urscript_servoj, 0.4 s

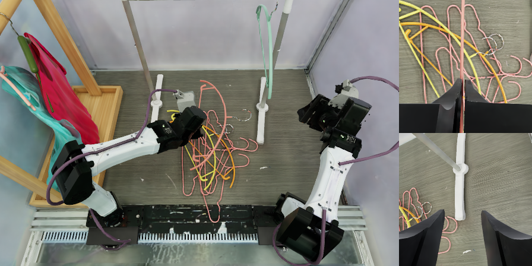R joints -31 55 55 -31 -28 7, 291 -377 258, 89 2 -46, -16 -93 -34, 49. L joints -56 89 68 -23 -30 -44, 292 1 175, 76 -21 -61, -7 -97 24, 4. Camera -169 -21 941, 49 1 -87, 0 -100 -1
servoj([-0.5357, 0.9686, 0.9535, -0.5335, -0.4907, 0.1204]) # right
rq_move(111) # right
servoj([-0.9721, 1.5566, 1.1807, -0.4004, -0.5294, -0.7728]) # left
rq_move(244) # left

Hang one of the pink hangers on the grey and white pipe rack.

rq_move(108) # right
servoj([-0.7711, 1.3373, 1.0825, -0.2600, -0.2392, -0.8246]) # left
rq_move(255) # left
